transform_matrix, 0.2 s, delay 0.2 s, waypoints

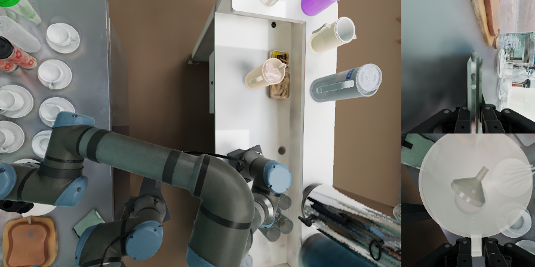R 306 492 244, -16 20 -97, 79 62 0, 16. L -60 567 39, 84 32 -44, 41 15 90, 12. Camera 353 87 972, -13 -20 -97, -33 -92 23
right matrix: -0.595 0.787 -0.164 0.306 0.760 0.618 0.202 0.492 0.260 -0.004 -0.966 0.244; gripper: 0.016
left matrix: -0.358 0.408 0.840 -0.060 0.934 0.152 0.324 0.567 0.005 0.900 -0.435 0.039; gripper: 0.012

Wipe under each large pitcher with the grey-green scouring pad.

right matrix: -0.595 0.787 -0.164 0.306 0.763 0.617 0.195 0.491 0.254 -0.009 -0.967 0.244; gripper: 0.000
left matrix: -0.351 0.417 0.838 -0.032 0.936 0.155 0.315 0.577 0.002 0.896 -0.445 0.039; gripper: 0.000
